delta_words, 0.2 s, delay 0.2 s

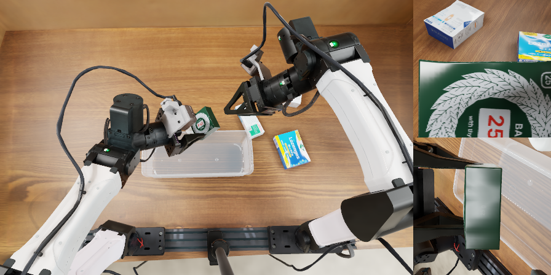R 67 521 231, -74 66 -13, 62 74 25, 49. L -23 584 216, 84 41 35, 40 -3 -92, 53. Camera 788, 0 95 30, 100 0 0

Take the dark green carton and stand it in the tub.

R left 15 down 24 tipnear 2 tipleft 1 close 1 L right 0 tipaway 0 close 3
